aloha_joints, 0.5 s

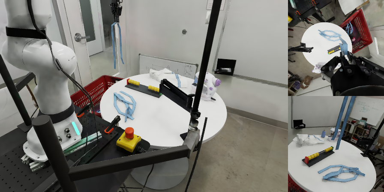R joints 9 8 7 -97 -1 105 44, 580 165 526, 0 1 -100, 44 90 1, 20. Camera -259 -560 687, 71 45 -54, 53 -85 0
[0.160, 0.134, 0.127, -1.698, -0.014, 1.825, 0.761, 0.22]

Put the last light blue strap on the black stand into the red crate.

[0.348, 0.452, 0.199, -1.436, -0.096, 1.872, 1.025, 0.00]
